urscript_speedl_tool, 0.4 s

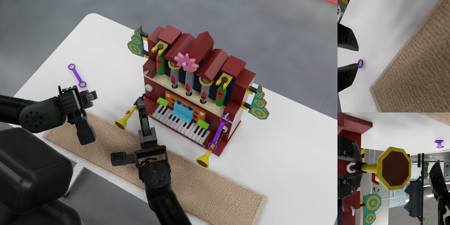R -96 1105 659, -21 -1 98, 0 -100 -1, 18. L -288 1118 690, -5 79 61, -95 14 -26, 26. Camera 1204, 0 87 49, 100 0 0

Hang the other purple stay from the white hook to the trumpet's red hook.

speedl(in_tool([0.001, 0.000, -0.001, 0.00, 0.00, -0.01]), a=5) # right
rq_move(241) # right
speedl(in_tool([-0.136, 0.043, 0.193, -0.49, 0.21, -0.26]), a=5) # left
rq_move(184) # left
